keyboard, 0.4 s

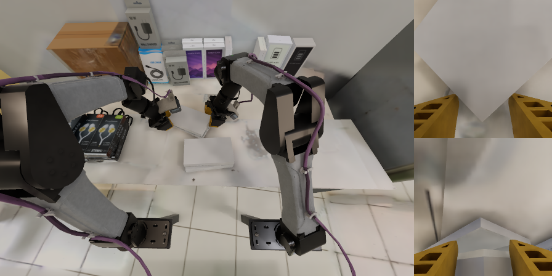R 5 487 318, -44 87 -24, 28 -12 -95, 45. L -165 485 319, 42 89 16, 30 3 -95, 44. Camera 525, -1 90 43, 100 2 0

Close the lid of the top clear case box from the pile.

R> d6 f24 w3 k1 l2 x1 L> a8 r1 s5 k1 q1 j2 x1
